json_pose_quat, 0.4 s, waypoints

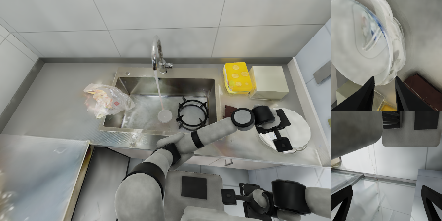R 47 -138 281, -36 6 -93, 93 -7 -37, 89. L 358 -246 331, 11 -42 -90, -23 87 -43, 26. Camera 120 101 933, 43 14 -89, 10 -99 -10
{"right": {"position": [0.047, -0.138, 0.281], "rotation": [0.147, -0.721, -0.668, 0.115], "gripper": 0.089}, "left": {"position": [0.358, -0.246, 0.331], "rotation": [0.028, -0.126, 0.967, -0.219], "gripper": 0.026}}

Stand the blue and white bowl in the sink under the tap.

{"right": {"rotation": [0.147, -0.720, -0.668, 0.115]}, "left": {"position": [0.365, -0.273, 0.276], "rotation": [0.026, -0.127, 0.967, -0.218], "gripper": 0.022}}
